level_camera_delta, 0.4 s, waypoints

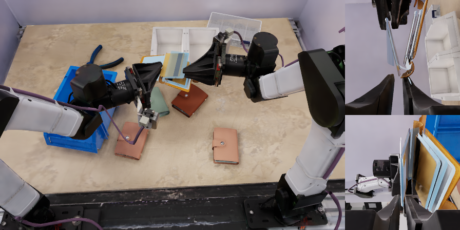R 41 501 447, -99 0 14, 0 100 -2, 6. L -38 509 457, 91 5 42, -5 100 -1, 11. Camera 702, 0 85 53, 100 0 0

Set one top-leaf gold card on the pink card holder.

R501500500500501500494 L494504500497500492499
